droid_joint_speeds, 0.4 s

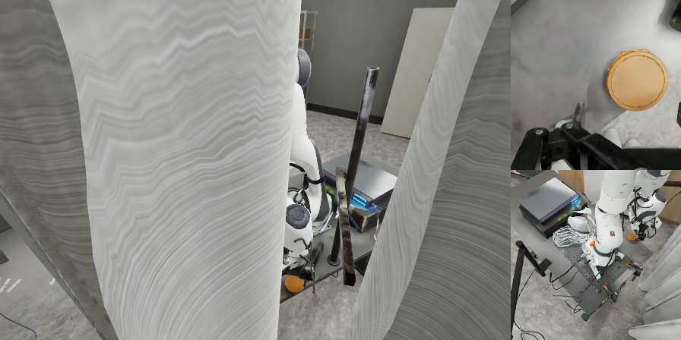R joints 53 4 29 -170 10 168 21, 31 279 34, -10 -10 -99, -78 62 1, 87. Camera 391 693 805, -41 -75 -52, -88 48 0

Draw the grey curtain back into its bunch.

[0.03, 0.00, -0.03, 0.00, -0.01, 0.00, 0.00, 0.00]
